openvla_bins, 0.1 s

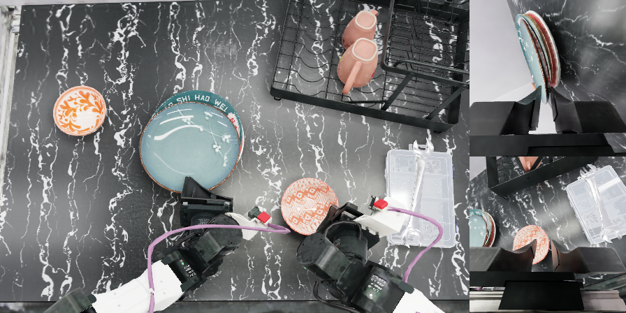R 209 109 915, 24 -67 71, 88 45 13, 35. L -87 62 974, 3 -70 72, -3 72 70, 20. Camera 1025, 0 -25 -97

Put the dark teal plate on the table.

128 128 128 128 128 128 96 127 128 128 128 128 128 0
